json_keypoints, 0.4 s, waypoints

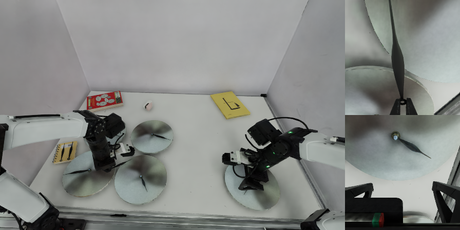R 191 -229 83, 4 36 -93, -99 12 0, 96. L 203 273 63, -4 2 -100, -88 -47 2, 8. Camera -148 9 691, 73 3 -69, 5 -100 1
{"right": {"points": [186.0, -272.6, 194.9, 248.4, -236.2, 83.0, 133.7, -222.1, 83.3]}, "left": {"points": [208.2, 269.9, 183.0, 190.9, 266.0, 63.5, 216.0, 279.5, 62.8]}}

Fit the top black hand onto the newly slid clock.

{"right": {"points": [168.7, -395.0, 180.5, 232.6, -364.3, 67.7, 119.0, -342.7, 68.5]}, "left": {"points": [193.6, 161.4, 187.6, 184.9, 161.6, 67.5, 204.8, 159.4, 67.7]}}
